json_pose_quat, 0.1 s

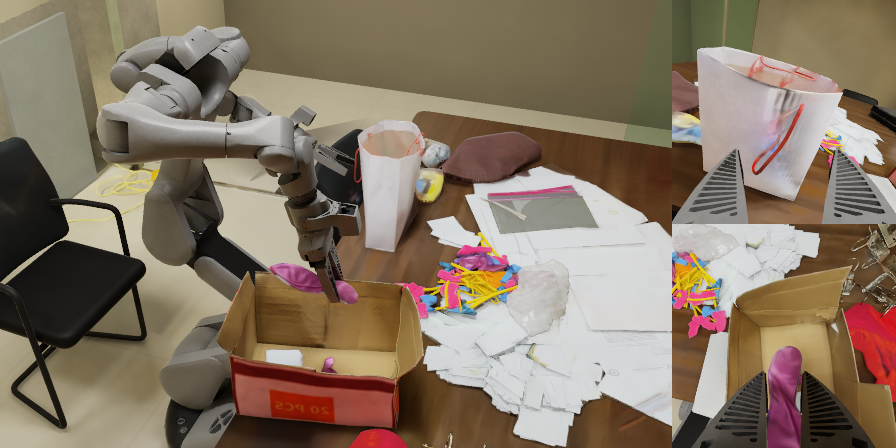R 480 -318 269, 23 11 -97, 19 -98 -6, 46. L 298 266 215, 93 2 -36, 14 -94 30, 119. Camera 902 -1456 1265, -29 77 -56, 94 35 0
{"right": {"position": [0.480, -0.318, 0.269], "rotation": [0.044, -0.988, -0.090, -0.122], "gripper": 0.046}, "left": {"position": [0.298, 0.266, 0.215], "rotation": [0.088, 0.813, 0.144, 0.557], "gripper": 0.119}}

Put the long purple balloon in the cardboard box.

{"right": {"position": [0.471, -0.327, 0.268], "rotation": [0.044, -0.986, -0.102, -0.126], "gripper": 0.014}}
